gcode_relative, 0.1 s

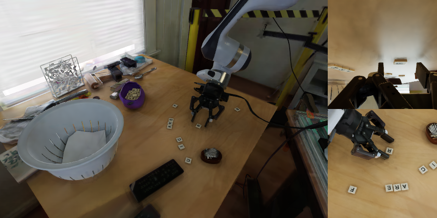R 468 -79 17, 22 77 -61, -96 27 0, 53. Camera 478 464 516, 19 -75 -64, -97 -26 2

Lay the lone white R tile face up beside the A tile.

G91 G1 X0.2 Y0.7 Z1.3 A-3.3 B1.0 C0.0 S54.0
